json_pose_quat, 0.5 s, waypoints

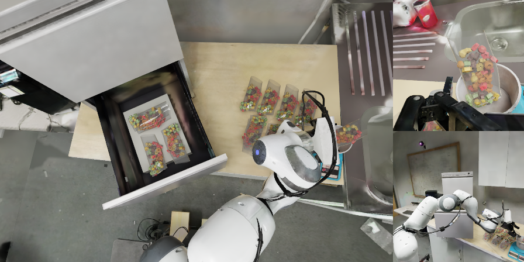R 611 -599 173, 23 -84 -49, -96 -11 -27, 88. Camera 438 -208 952, 24 12 -96, 3 -99 -11
{"arm": {"position": [0.611, -0.599, 0.173], "rotation": [0.242, 0.596, -0.623, 0.445], "gripper": 0.088}}

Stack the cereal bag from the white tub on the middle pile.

{"arm": {"position": [0.615, -0.615, 0.159], "rotation": [0.301, 0.661, -0.547, 0.416], "gripper": 0.087}}
